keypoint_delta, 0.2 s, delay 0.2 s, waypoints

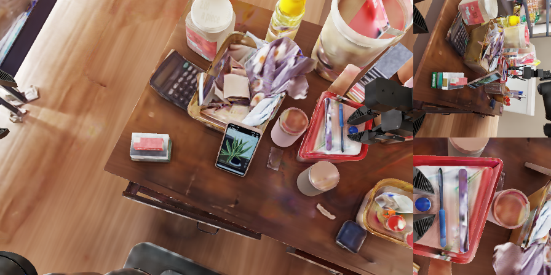R 330 729 230, -35 94 3, 9 0 100, 27. L -372 646 247, 94 34 -2, -2 0 -100, 94. Camera 851, 0 96 28, 100 0 0

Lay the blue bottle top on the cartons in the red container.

R499500500500501495501501504 L500499500501501500501501500
